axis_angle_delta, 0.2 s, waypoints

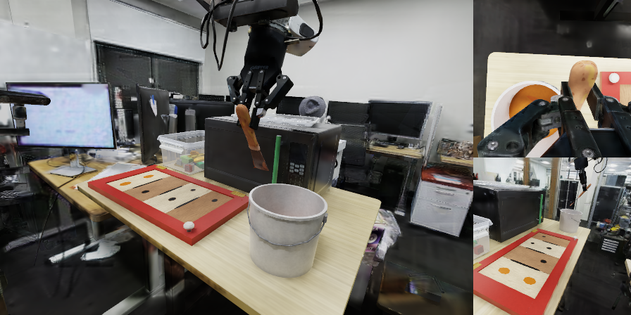R 447 -335 302, -37 -1 -93, 2 100 -2, 23. Camera 74 -554 354, 81 52 -27, 55 -83 5

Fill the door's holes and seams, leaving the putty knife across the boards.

position: 2.8 -6.2 -2.8; rotation: 0.49 0.56 0.67 2.8; gripper: 0.0
